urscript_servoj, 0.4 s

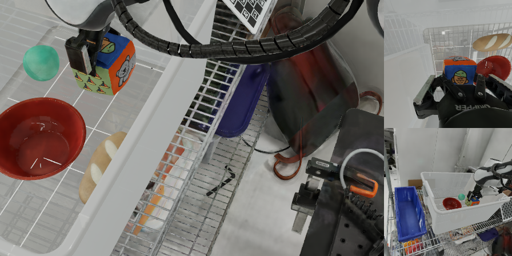R joints -8 53 -4 -75 6 130 -14, 741 -139 114, 4 0 -100, 1 100 0, 73. Camera 344 366 813, 24 -52 -82, -91 -42 0
servoj([-0.1342, 0.9205, -0.0736, -1.3090, 0.0989, 2.2772, -0.2385])
rq_move(45)

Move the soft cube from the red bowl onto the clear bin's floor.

servoj([-0.1377, 0.9782, -0.0752, -1.3030, 0.1004, 2.3314, -0.2483])
rq_move(160)
